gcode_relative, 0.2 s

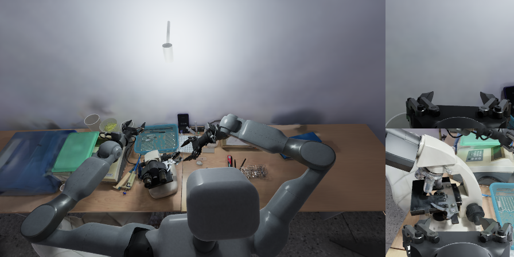R 420 64 243, -8 78 -62, 99 10 0, 89. L 656 330 265, 93 -26 -27, -28 -96 -3, 89. Camera -93 18 1068, 64 -2 -77, -7 -100 -3

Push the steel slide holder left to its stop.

T1 G91 G1 X-0.2 Y8.1 Z-5.7 A0.1 B0.0 C-0.2 S67.6
